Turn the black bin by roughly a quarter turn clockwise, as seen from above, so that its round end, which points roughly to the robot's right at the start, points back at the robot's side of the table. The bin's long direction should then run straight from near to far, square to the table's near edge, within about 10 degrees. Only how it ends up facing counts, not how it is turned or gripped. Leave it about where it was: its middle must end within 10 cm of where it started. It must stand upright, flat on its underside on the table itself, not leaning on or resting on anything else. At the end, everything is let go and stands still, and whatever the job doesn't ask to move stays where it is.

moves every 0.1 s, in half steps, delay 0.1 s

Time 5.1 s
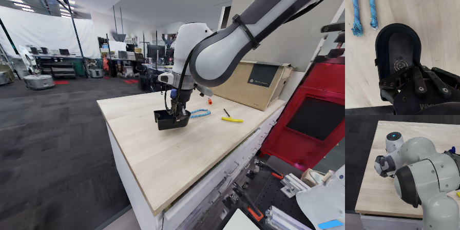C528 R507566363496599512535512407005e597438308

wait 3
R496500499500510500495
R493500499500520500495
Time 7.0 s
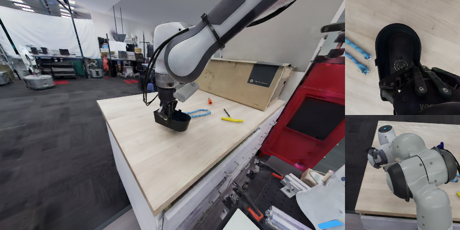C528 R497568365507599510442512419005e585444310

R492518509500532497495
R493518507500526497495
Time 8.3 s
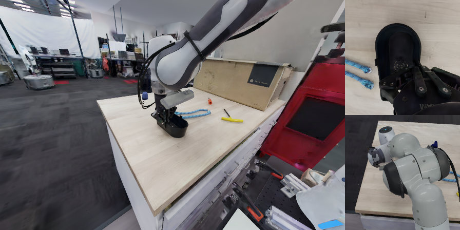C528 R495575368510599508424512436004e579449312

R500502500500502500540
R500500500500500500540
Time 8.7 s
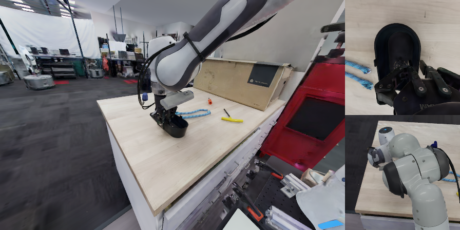C528 R495575367509599508424512436035e579449312

R500460497500500500540
R496434496500500500540
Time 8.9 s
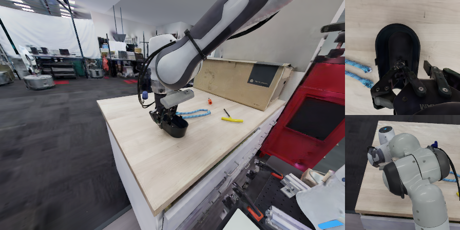C528 R495569367509599508424512436059e581447311

R493422493501500499533
R494420494500500497524
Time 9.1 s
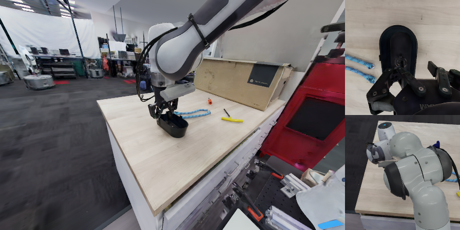C528 R494563367509599508424512436074e583445310

R494426494500500497515
R497446497499500499505
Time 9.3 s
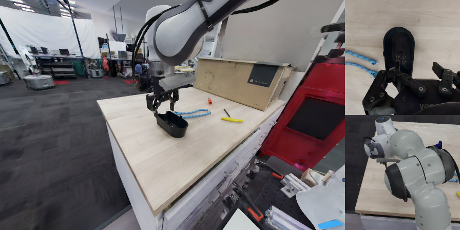C528 R493555366509599508424512436088e586444309

R498460496
R499482499
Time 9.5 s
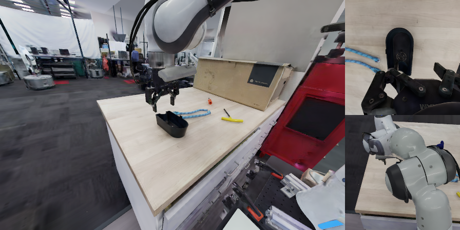C528 R493551366510599508424512436088e587443309

R500494500
hold
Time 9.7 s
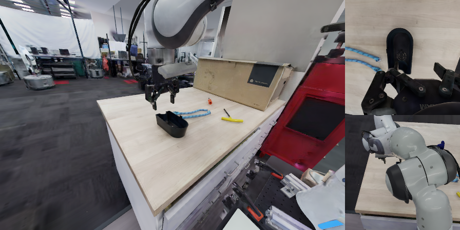C528 R493550366510599508424512436088e587443308

hold
hold
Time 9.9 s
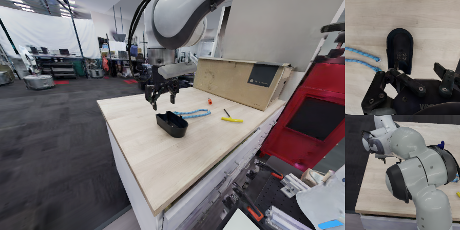C528 R493550366510599508424512436088e587443308

hold
hold
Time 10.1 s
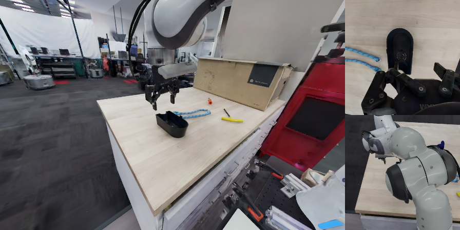C528 R493550366510599508424512436088e587443308

hold
hold
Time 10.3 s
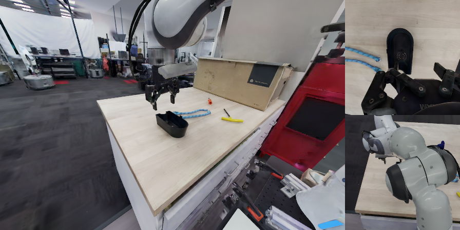C528 R493550366510599508424512436088e587443308

hold
hold
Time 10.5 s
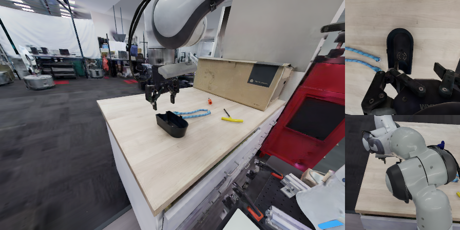C528 R493550366510599507424512436088e587443308

hold
hold
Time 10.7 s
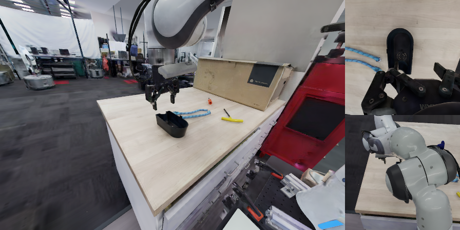C528 R493550366510599507424512436088e587443308

hold
hold
